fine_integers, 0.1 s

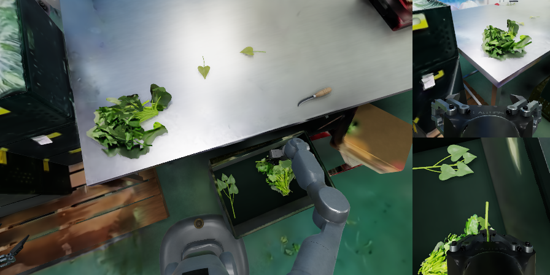R 442 -470 -325, 2 18 -98, 100 -6 1, 4. L 303 571 161, 70 -38 -61, -50 -87 -3, 101. Camera 300 -48 899, 27 -7 -96, -17 -99 2
44208,-46996,-32529,-21935,-20657,-2136,444,30268,57077,16076,25508,-6968,12760,10100

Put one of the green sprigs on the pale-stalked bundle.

43930,-47463,-33971,-22007,-20632,-2002,92,30268,57077,16076,25508,-6968,12760,10100
